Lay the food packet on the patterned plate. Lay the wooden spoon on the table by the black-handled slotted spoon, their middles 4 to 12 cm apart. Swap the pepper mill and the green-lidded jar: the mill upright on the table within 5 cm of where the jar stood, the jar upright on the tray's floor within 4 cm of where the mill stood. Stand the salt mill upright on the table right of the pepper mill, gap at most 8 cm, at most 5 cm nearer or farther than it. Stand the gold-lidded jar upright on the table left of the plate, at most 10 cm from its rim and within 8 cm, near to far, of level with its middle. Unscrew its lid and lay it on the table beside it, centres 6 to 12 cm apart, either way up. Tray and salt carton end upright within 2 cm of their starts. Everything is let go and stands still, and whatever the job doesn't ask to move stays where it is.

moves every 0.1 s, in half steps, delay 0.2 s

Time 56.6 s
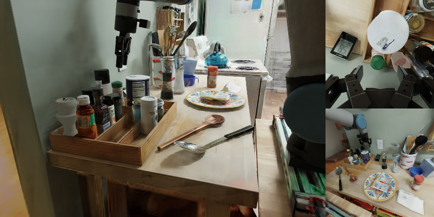C519 R462531453483599499494498400064

R527504447496534492500
R536506433496542490500
R542508427496548490500
R546510425494550490500
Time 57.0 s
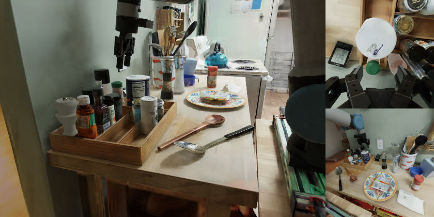C519 R466531446487599500474497403064

R548510427496550490500
R546510431496546490500
R541508441498542492500
R533508455500532494500
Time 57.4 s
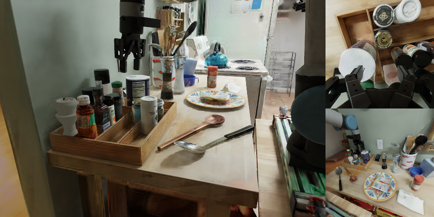C519 R474533433493600501445497416064

R523506471500520496500
R512506484500508496500
R504504492
R502502494
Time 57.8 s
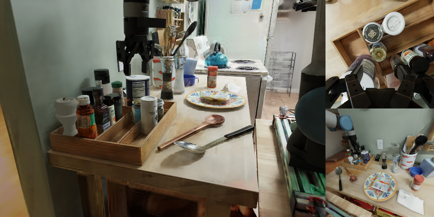C519 R479533428496600501433498426064

R500502496
R500502496
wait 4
R500550502498510498500
R506636504498532494500
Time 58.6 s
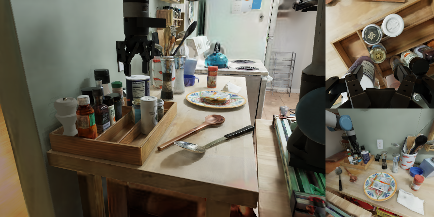C519 R479533427497600501433499426064

R512670500498540492500
R510610500498526496500
R504534500498508500500
hold
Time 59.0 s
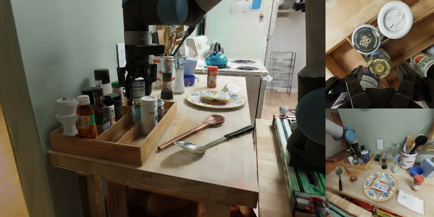C519 R480556427500600500420501440064

hold
hold
hold
R500498502500500500460
R500498500500500500460
